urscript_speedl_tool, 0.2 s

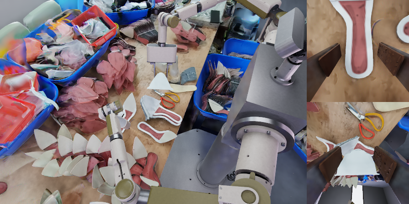R 40 858 794, -2 94 -34, 100 0 -3, 57. L -178 1049 595, 14 92 35, 91 2 -42, 70. Camera 1073, 0 81 58, 100 0 0

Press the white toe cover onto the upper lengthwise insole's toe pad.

speedl(in_tool([0.000, 0.000, 0.000, 0.00, 0.00, 0.00]), a=5) # right
rq_move(159) # right
speedl(in_tool([0.026, 0.000, 0.011, -0.04, 0.11, -0.02]), a=5) # left
rq_move(44) # left
